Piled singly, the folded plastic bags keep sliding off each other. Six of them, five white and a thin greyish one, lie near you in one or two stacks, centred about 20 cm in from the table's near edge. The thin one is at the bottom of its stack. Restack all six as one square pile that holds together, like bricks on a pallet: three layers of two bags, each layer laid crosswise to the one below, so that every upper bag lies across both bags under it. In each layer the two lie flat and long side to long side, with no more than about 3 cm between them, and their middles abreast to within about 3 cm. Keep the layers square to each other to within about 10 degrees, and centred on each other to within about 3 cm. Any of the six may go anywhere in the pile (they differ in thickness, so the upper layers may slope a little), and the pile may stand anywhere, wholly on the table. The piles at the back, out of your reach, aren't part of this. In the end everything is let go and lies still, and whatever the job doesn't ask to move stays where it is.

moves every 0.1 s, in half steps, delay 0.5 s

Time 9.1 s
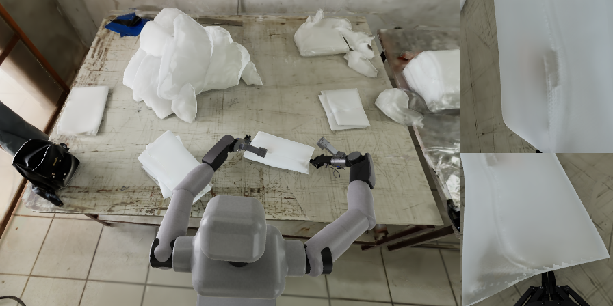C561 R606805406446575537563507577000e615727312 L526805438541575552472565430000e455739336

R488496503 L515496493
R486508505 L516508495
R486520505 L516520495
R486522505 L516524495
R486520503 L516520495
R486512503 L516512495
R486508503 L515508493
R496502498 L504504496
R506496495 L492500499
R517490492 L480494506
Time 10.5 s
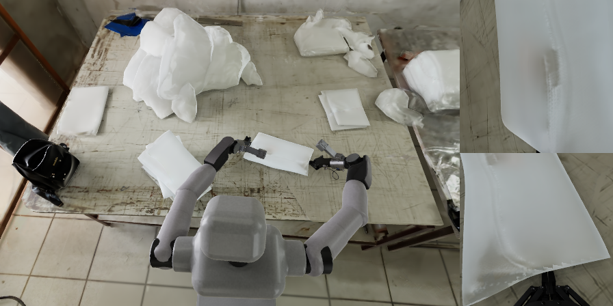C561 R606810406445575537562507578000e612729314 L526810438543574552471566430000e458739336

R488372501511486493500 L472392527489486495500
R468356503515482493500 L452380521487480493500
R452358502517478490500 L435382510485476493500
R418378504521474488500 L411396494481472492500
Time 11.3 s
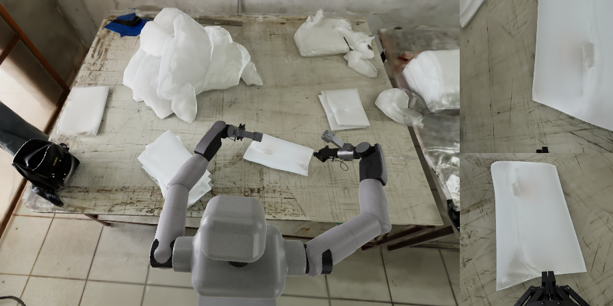C561 R602777405443574535550496587000e623717304 L515783442539579547484556419000e446731340

R348496502525464486500e477526534 L380472441473464488500e403476469
R345500500525464486500e468532543 L374482438473466492500
R343500501523464488500 L381486433475466492500
R345502500523464488500 L385492428475466490500
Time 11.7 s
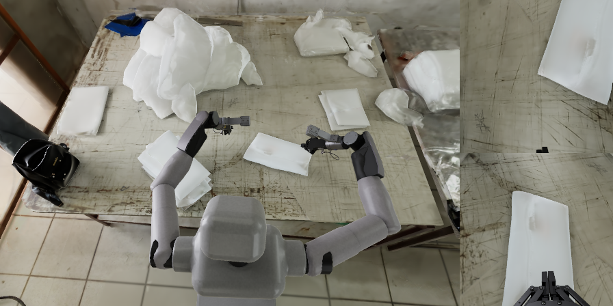C561 R581763406443574536532480593000e624713303 L497769437535583543505544410000e433728339

R346498502525462488500 L388496422475468490500e414478438
R345498500525464488500 L388500420477470492500e415472430
R346498502523466488500e422528564 L384502420480472496500
R345498500521466488500e410530565 L391502414481474494500
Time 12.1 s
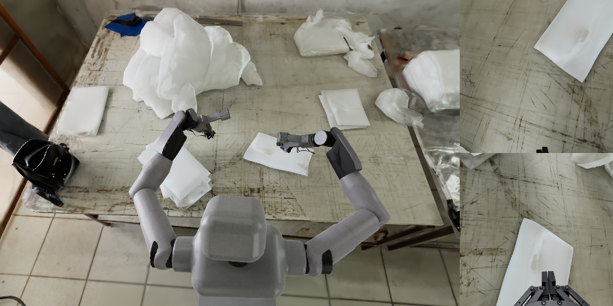C561 R548762407442574534503460592000e618717312 L471764422532589533533522408000e413725331

R341498501519468492500 L395500411481476494500
R346500502517472490500 L395502409484478496500e439460405
R348500502517474490500 L397502409486478497500e444450399
R348500504515478493500 L391508406486482499500
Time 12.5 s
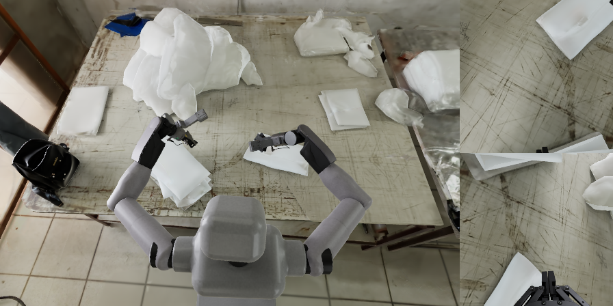C561 R517762408441574532475445580000e606719324 L450763406533591524553503415000e397721317

R348504504513480493500e370502532 L397510405488484499500
R356508503512486495500e367504520 L404512415492486501500
R361512499506490497500 L414516420494490501500
R400520499504492498500 L434522438494494503500
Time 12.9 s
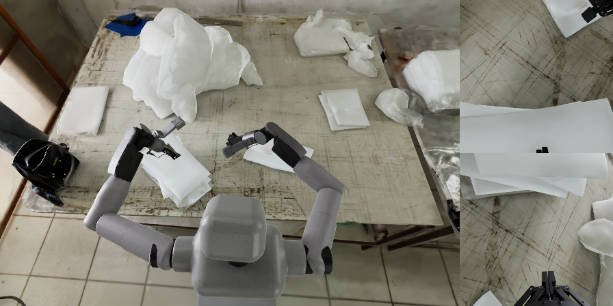C561 R486763409440574530456438565000e585722335 L431763388534592518565491424000e385715299

R432522502504496498500 L452528454494494503500
R472518505 L480518476
R492506501 L487508489
R502502504 L496502498
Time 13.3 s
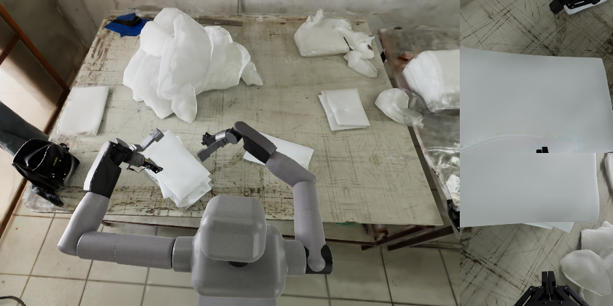C561 R457764410440574529447435555000e563721341 L414765371536592516570485430000e379704282

R504502504
R504502504
R504502504
R502502504
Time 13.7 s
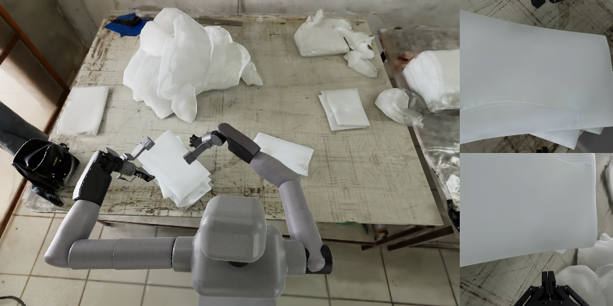C561 R448767409440574529445435552000e551720341 L409768365535592515571484432000e379697275

hold
hold
hold
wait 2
R500518500 L500518502
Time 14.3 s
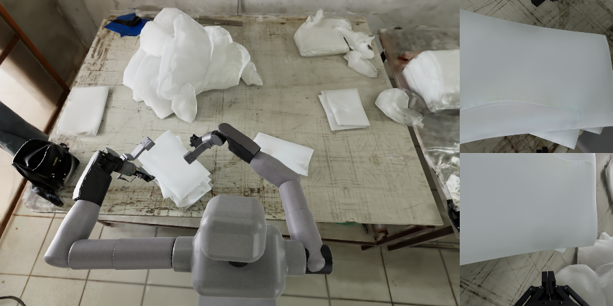C561 R449767410440574529445435553000e551720341 L409768365535593515571484432000e379697275

R498536498 L500536504
R495552494 L509550507
R493556491 L513554509
R486542483 L519538514
R482524478 L524522518
R480506478 L522508522
R482502480 L520498522
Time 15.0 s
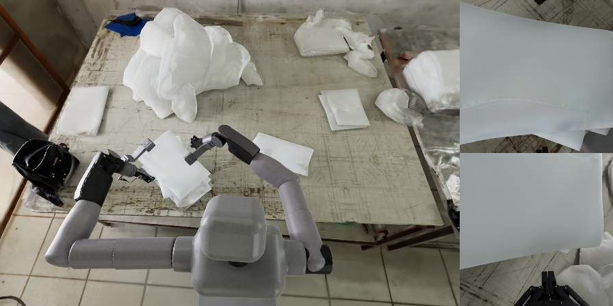C561 R449773410440574530445435552000e551722340 L408774366534593515572485432000e379699276

R489500489 L513494515
R489500489 L511492509
R489500487 L511492507
R489498487 L511492507
